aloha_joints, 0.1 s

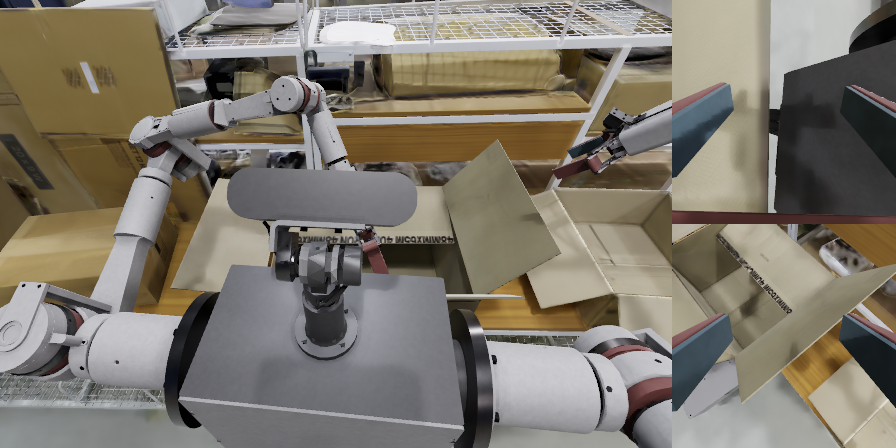R joints 64 23 -33 -95 134 79 -25, 464 -403 583, 37 53 -76, 81 -58 0, 78. L joints -20 89 -20 -95 -139 75 -23, 231 -69 503, -53 -41 -74, -80 -6 60, 77. Torso joints 631. Base. Head 0 47. Camera -130 -41 981, 71 10 -70, 10 -99 -3
[-0.343, 1.553, -0.356, -1.653, -2.435, 1.314, -0.401, 0.99, 1.118, 0.407, -0.579, -1.656, 2.330, 1.372, -0.443, 1.00, 0.631, 0.000, 0.000, 0.000, 0.000, 0.819]

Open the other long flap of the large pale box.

[-0.353, 1.550, -0.366, -1.636, -2.445, 1.330, -0.399, 1.00, 1.118, 0.407, -0.579, -1.656, 2.330, 1.372, -0.443, 1.00, 0.631, 0.000, 0.000, 0.000, 0.000, 0.817]
